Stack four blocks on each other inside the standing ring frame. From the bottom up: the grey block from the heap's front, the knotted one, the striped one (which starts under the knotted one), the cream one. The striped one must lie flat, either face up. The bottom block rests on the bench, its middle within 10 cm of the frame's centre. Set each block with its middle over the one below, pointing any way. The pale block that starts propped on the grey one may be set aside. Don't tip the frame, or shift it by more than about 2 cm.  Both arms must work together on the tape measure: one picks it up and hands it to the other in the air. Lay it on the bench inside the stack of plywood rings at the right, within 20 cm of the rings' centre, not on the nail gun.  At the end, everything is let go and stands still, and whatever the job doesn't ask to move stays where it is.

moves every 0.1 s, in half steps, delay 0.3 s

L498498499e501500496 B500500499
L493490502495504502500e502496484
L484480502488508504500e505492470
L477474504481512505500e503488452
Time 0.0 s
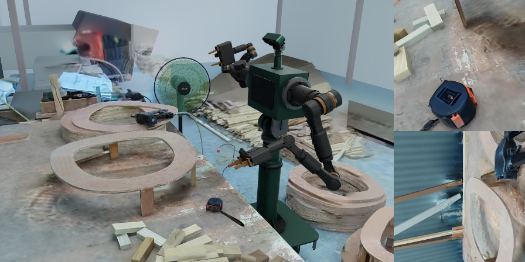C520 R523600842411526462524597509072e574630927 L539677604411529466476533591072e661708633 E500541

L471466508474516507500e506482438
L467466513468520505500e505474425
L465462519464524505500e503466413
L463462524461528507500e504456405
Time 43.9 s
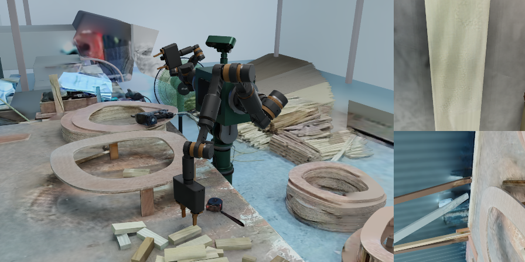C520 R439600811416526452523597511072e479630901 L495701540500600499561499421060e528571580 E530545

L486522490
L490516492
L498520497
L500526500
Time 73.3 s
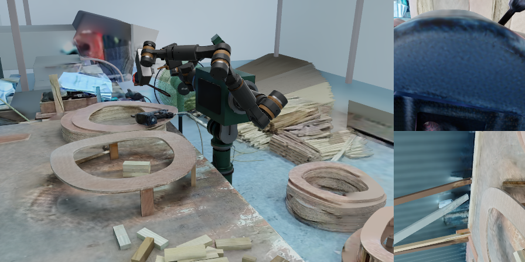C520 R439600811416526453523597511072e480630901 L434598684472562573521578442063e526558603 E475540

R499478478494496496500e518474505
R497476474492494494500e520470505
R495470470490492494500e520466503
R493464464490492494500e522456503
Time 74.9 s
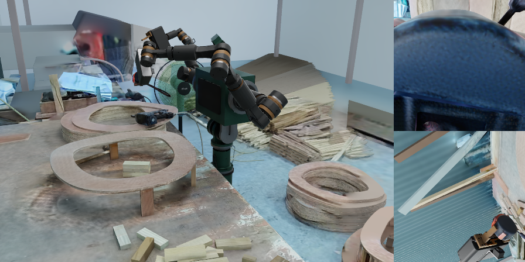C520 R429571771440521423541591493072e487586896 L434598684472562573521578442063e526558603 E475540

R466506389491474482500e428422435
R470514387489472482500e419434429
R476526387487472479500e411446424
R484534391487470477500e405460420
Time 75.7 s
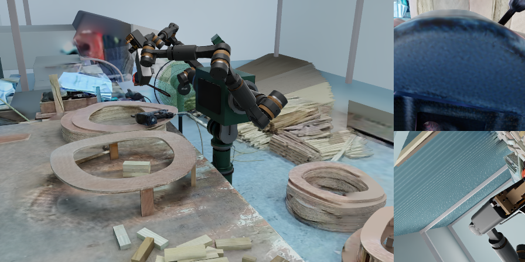C520 R418570726479513403564577496072e458557869 L434598684472562573521578442063e526558603 E475540

R515562425483468467500e397530412
R519562435481470467500e401544416
R522560445481472465500e407556418
R522558455481472465500e415566423
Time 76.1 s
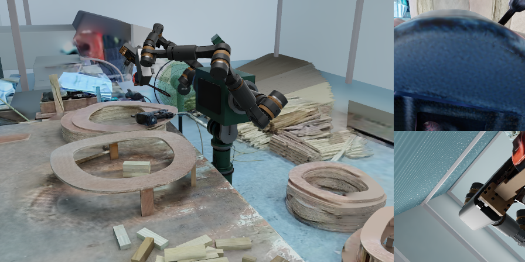C520 R419581707504502400578562504072e437558851 L434598684472562573521578442063e526558603 E475540

R521556467479474465500e423572427
R521554475479476465500e433578433
R521552483481478465500e442582440
R518548491481480465500e450584446
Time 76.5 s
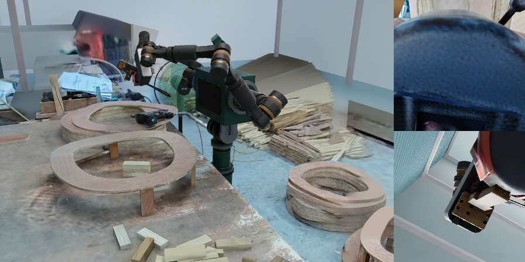C520 R423592697523483404589543513072e418570835 L434598684472562573521578442063e526558603 E475540

R514544497481482467500e458584452
R512540502483484469500e468580459
R510536506485486471500e475574465
R508534508487488475500e479570469
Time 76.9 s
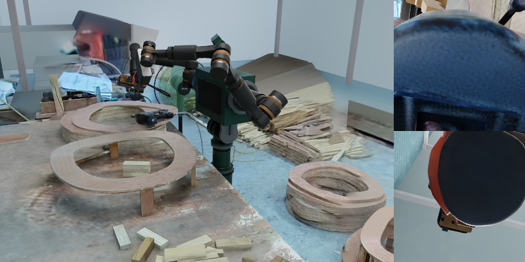C520 R427601694530462413595523523072e407586822 L434598684472562573521578442063e526558603 E475540

R506530508487490477500e485564475
R504524508489492482500e489554478
R504520506491494486500e493542484
R502514506494496488500e496530490
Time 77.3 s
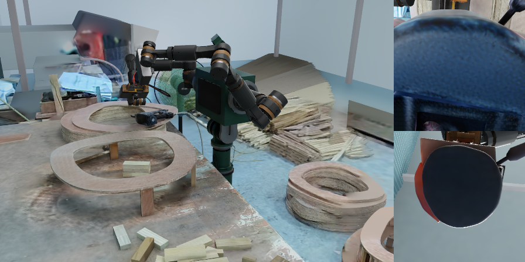C520 R429607695530448420595509530072e402599816 L434598684472562573521578442063e526558603 E475540

R502508504496498492500e498518496
Re500508498
hold
hold
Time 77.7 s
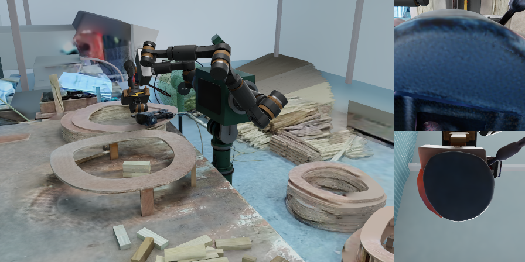C520 R429611697527439425594500533072e400609812 L434598684472562573521578442063e526558603 E475540

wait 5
R507464472502498500500
R514430447
R518434449
R520456457
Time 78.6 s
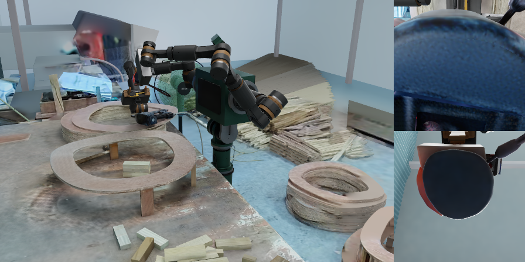C520 R429611696526439425594499534072e400609811 L434598684472562573521578442063e526558603 E475540

R515470467
R513476472
R509482480
R507486484
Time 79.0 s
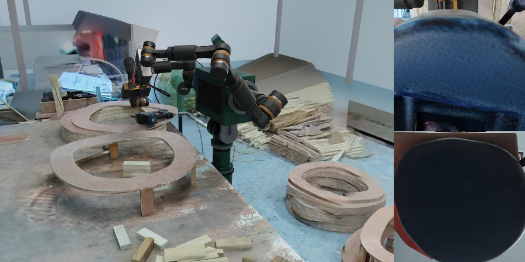C520 R432600687526439425594498535072e401603805 L434598684472562573521578442063e526558603 E475540

R504492492500500500460
R502496498500500498460e502490492
R500500500500500500460e502492492
R500500500500500500460
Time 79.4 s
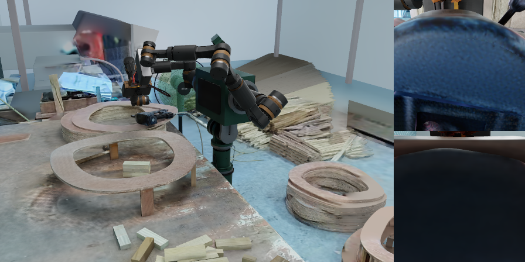C520 R434596682526439426594498535072e402602802 L434598684472562573521578442063e526558603 E475540

R500500500500500500460
R500500500500500500460
hold
hold
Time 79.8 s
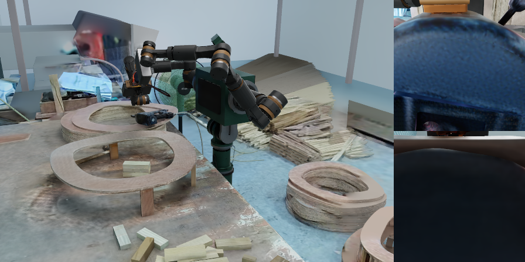C520 R434596682526439425594498535060e402601801 L433598684472562573521578442063e526558603 E475540

hold
hold
L500498500500500500514
L500498500500500500510
L500500502500500500507
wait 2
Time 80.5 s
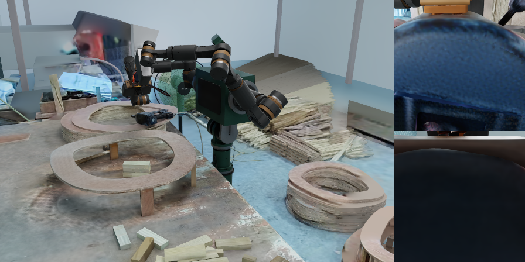C520 R434596682526439425594498535060e402601801 L433598684472562573521578442069e526558603 E475540

hold
L507486482
L513470464
L518452447
L520440439
L520432437
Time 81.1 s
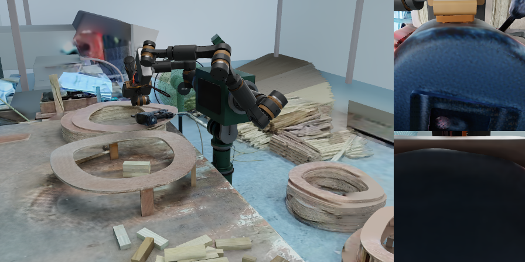C520 R434597682526439425594498535060e402601801 L435596682473562574521579442073e527558602 E475540

L520430439
L520428439
L520430439
L511460466
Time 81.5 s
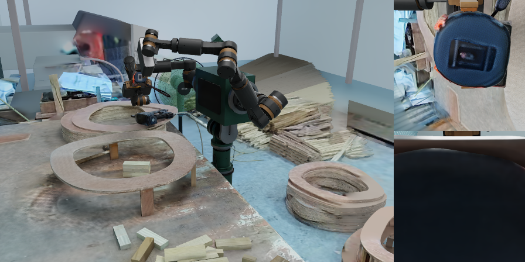C520 R434597682526439425594498535060e402601801 L440583670473561574521579443073e532556598 E475540

L500488492
hold
hold
hold
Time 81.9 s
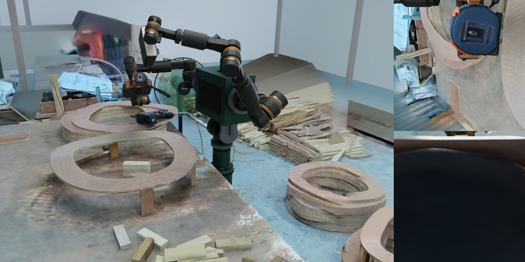C520 R434597682526439425594498535060e402601801 L443572660472561574521579442073e535555597 E475540

R496504502502500504490e502494504
R480520511507502514490e503478518
R453542526515504529490e508460540
R422562547522508541490e514442561
R391576574532514547490e523430581
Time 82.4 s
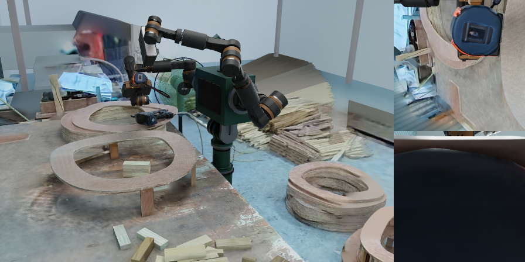C520 R434597682528441424594500535060e402599802 L443572660472562574521579442073e535554597 E475540

R362584605542518550490e534426597
R336586643548524548490e543428610
R320586683552530544490e555436618
R318582722556534538490e563448623
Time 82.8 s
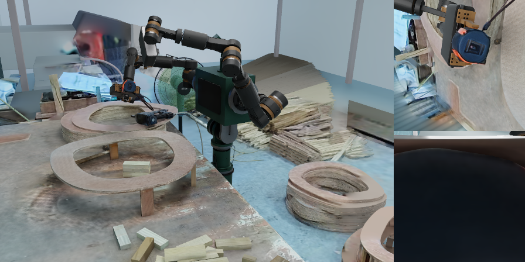C520 R416612694537468413592522532060e406587815 L443572660472562574521579442073e535554597 E475540

R329576751557538529490e569464623
R352572768553540518490e571480617
R384568769548540512490e567494605
R419562751540538506490e562504593
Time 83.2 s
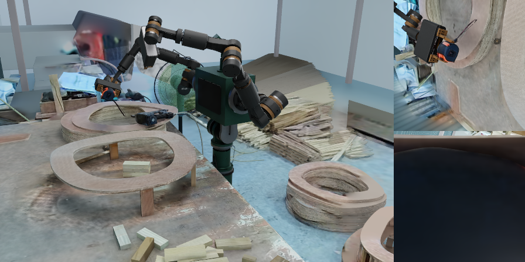C520 R380631735521515403589538525060e417575839 L443572660472562574521579442073e535554597 E475540

R449556712532532499490e553510574
R471544659524524497490e538512554
R486526592514514499490e523508531
R495508534504506500490e510504512
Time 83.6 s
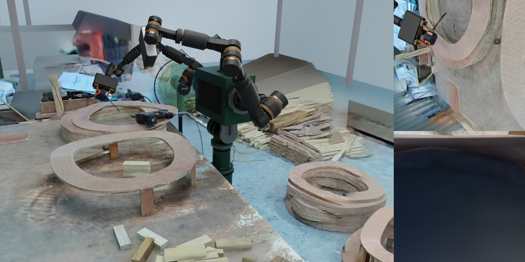C520 R359645784496546411592537515060e429574858 L443572660472562574521579442073e535554597 E475540

R498500506
hold
hold
hold
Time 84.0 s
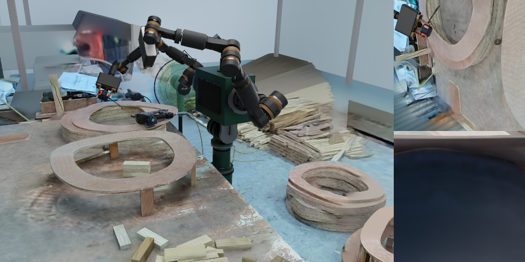C520 R356652808486557419594534508060e435575866 L443572661473562574521579442073e534554597 E475540

R500520496508500496490e492496490
R502576494530500489490e472486457
R508638498555498482490e447480416
R520676513573496481490e430484381
R525686533585492485490e427494357
R528668545584486489490e432510349
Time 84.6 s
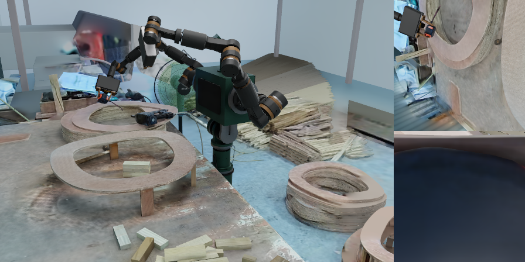C520 R356661807489568428595528512060e431574859 L443572661473562574521579442073e534554597 E475540

R524636547574484495490e443524358
R516598541556484500490e460528384
R509556522532488501490e477522429
R504520508512494500490e491510472
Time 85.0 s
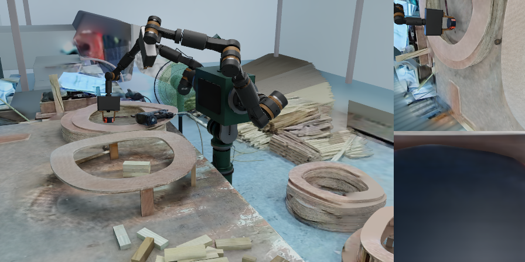C520 R360698814499598479596507528060e417574833 L443572660472562574521579442073e535554597 E475540

hold
hold
hold
hold
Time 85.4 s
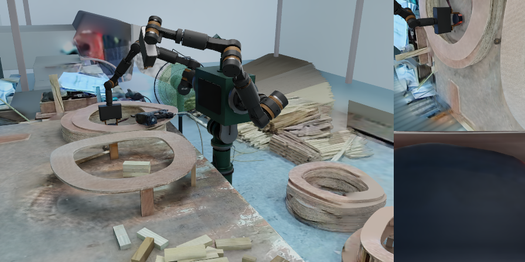C520 R362709818501600499593500535060e412578818 L443572660472562574521579442073e535554597 E475540

R500502500
R500504500
R500504500
R500506500
R498506500
R500504500
R500504500
R500506502
hold
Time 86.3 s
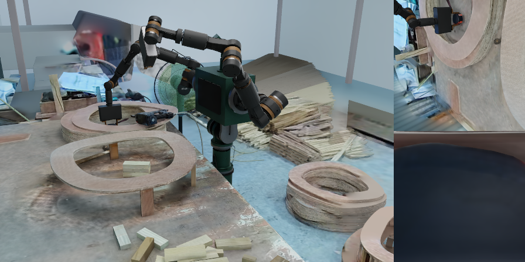C520 R362710819501600500593500535060e412578818 L443572660472562574521579442073e535554597 E475540

R500502500
R500504500
R500506500
R500504500
